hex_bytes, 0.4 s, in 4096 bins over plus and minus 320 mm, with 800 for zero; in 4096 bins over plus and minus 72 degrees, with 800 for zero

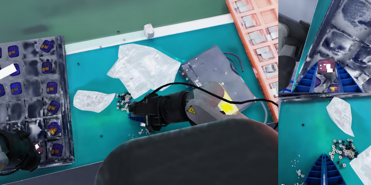R -22 867 125, -71 71 -2, -4 0 100, 3. L -320 804 10, 0 100 0, -62 0 78, 39. Camera 880, 0 97 23, 100 0 0

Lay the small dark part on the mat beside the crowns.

7FF8007FF800800800DC68037FC800800800800785
